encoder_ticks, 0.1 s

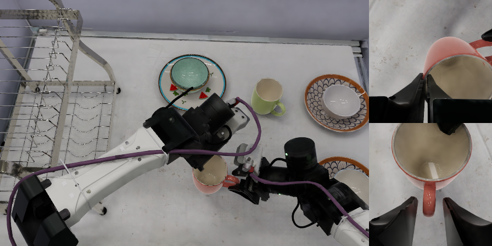R joints 26 60 38 -20 -40 -30, 209 -95 151, 24 83 -51, 96 -27 1, 35. L joints -51 105 97 -57 1 -3, 257 -15 169, 26 -34 -91, -75 -66 3, 5. Camera -9 25 908, 43 0 -90, 3 -100 1
2346,2732,2482,1823,1595,1708,35,1470,3244,3153,1400,2062,2017,5

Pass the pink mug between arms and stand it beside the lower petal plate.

2345,2736,2477,1828,1598,1711,12,1471,3243,3155,1400,2062,2019,0
